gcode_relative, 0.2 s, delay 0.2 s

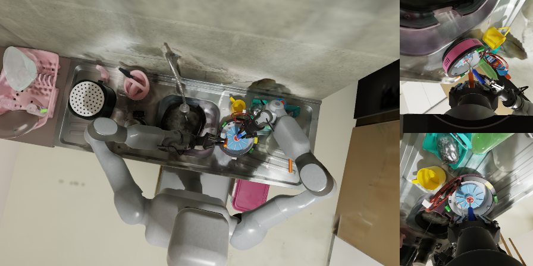R 400 -180 142, -33 31 -89, -72 -69 3, 20. L 356 -108 150, 19 -93 -32, 81 -4 58, 19. Camera 263 3 1490, 8 2 -100, 20 -98 0

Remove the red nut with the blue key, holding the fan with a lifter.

T1 G91 G1 X1.8 Y0.2 Z1.0 A0.2 B-0.2 C0.0 S0.0
T2 G91 G1 X-2.3 Y0.0 Z2.3 A0.0 B-0.1 C-0.1 S0.0
